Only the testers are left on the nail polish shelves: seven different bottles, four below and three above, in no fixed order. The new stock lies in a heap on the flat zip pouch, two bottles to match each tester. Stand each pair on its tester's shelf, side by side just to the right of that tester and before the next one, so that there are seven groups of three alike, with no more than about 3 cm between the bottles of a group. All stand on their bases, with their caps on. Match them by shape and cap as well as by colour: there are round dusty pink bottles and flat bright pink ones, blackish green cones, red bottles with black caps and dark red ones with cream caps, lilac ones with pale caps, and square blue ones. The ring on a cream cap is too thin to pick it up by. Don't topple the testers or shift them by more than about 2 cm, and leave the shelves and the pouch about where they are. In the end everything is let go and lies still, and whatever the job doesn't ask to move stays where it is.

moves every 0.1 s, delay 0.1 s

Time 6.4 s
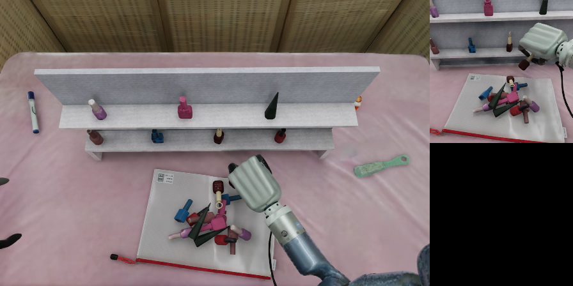C568 R518681305477594526429466562011e582610247 L398654278555570546489452587101e372587204

R497495511515483484495
R497494510516483484495
R497494510516483484495
R496494511516484484495
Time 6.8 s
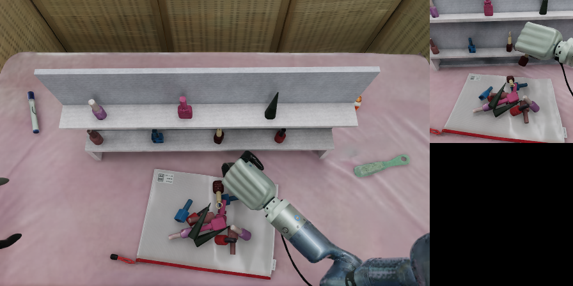C568 R516678309489590542411473536011e580607250 L398654278555570546489452587101e372587204

R497493512516484484495
R496494513516484484495
R496495516517484484495
R496498521514487487495
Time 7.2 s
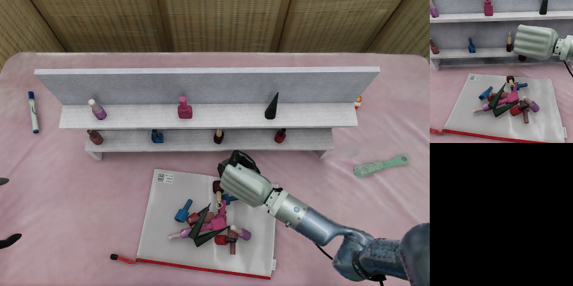C568 R514676314496580560401489509011e576605253 L398654278555570546489452587101e372587204

R496501526511490490495
R497500527507494494495
R499500525503498497495
R500501521
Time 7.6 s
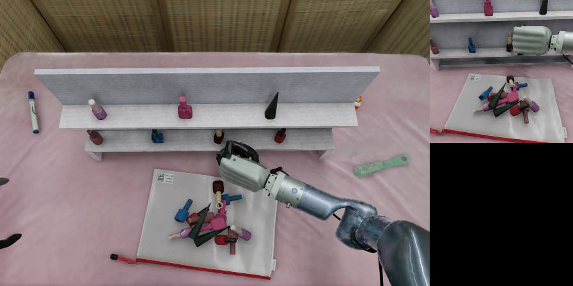C568 R512676324498573568400500496011e570608255 L398654278555570546489452587101e372587204

R500503517
R499505511
R499505507
R500503502
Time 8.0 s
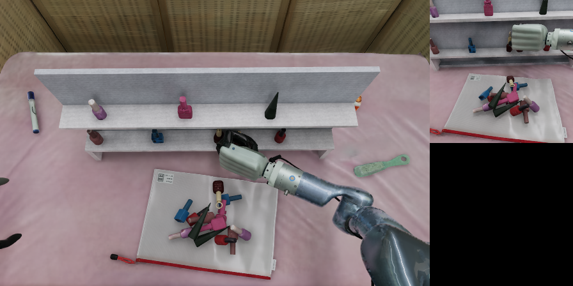C568 R512677329498573569400501496011e567611254 L398654278555570546489452587101e372587204

hold
hold
hold
R500500500500500500523
R500500500500500500523
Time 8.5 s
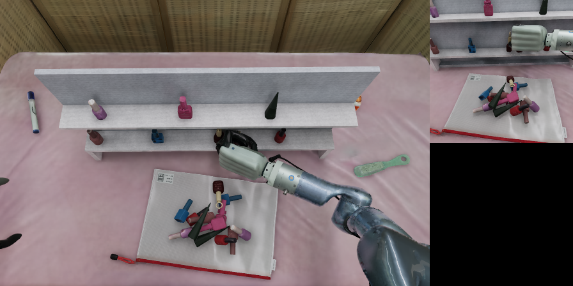C568 R512678329498572569400501496011e567612254 L398654278555570546489452587101e372587204

R500500500500500500514
R500500500500500500505
R500494493
R501489486
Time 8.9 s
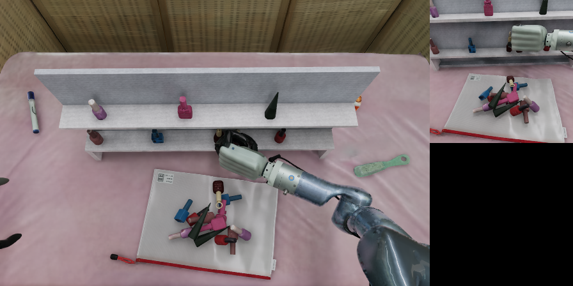C568 R512678329498572569400501496021e567611254 L398654278555570546489452587101e372587204

R498487478495500500500
R496489472490500499500
R492502474482500498500
R489516478475501497500
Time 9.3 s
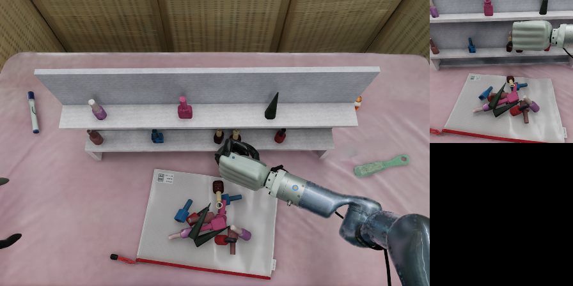C568 R512674320499578562400502496021e570599257 L398654278555570546489452587101e372587204

R489521482474500494500
R490520484475500494500
R491518486476500494500
R492518488476499494500
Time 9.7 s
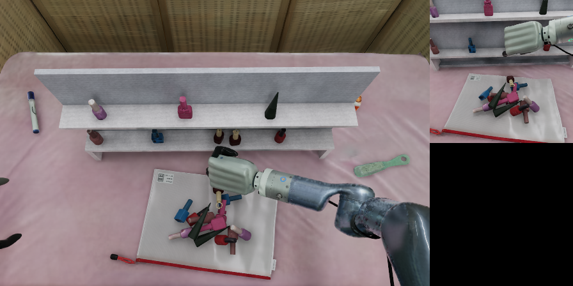C568 R507682312504596527400505496021e564590260 L398654278555570546489452587101e372587204

R491516489477498493500
R491516489477498493500
R491513491481498495500
R493512493486497496500
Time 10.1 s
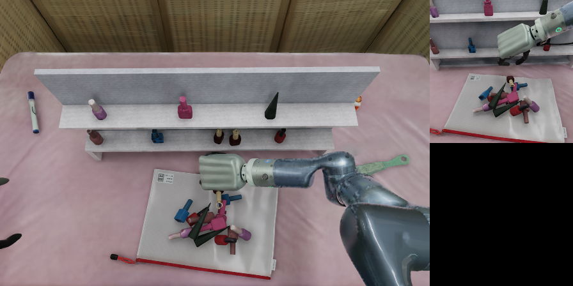C568 R503688305511599489401510493021e553590261 L398654278555570546489452587101e372587204

R496507496493498498500
R498502500
hold
hold
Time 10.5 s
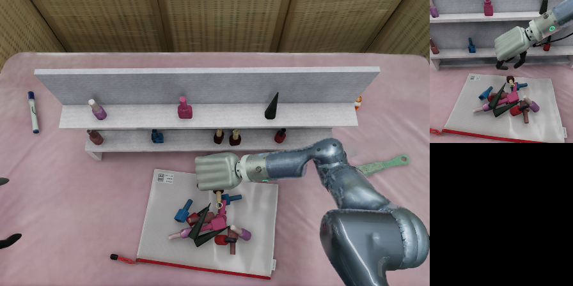C568 R502691304514597481401512490021e549594261 L398654278555570546489452587101e372587204

hold
R499507490
R499514481
R499518478
R499517484
R500516492
